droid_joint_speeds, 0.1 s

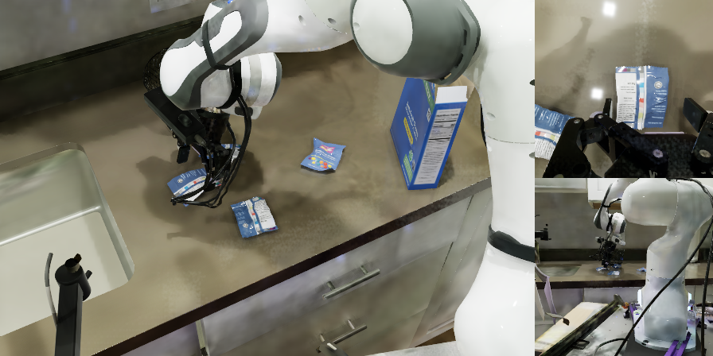R joints 19 31 13 -111 19 142 77, 504 368 20, -15 28 -95, 88 48 0, 88. Camera -243 352 824, 66 -11 -74, -16 -99 0

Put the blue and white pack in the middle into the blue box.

[0.00, 0.07, 0.00, 0.02, 0.00, 0.04, -0.01, 0.00]
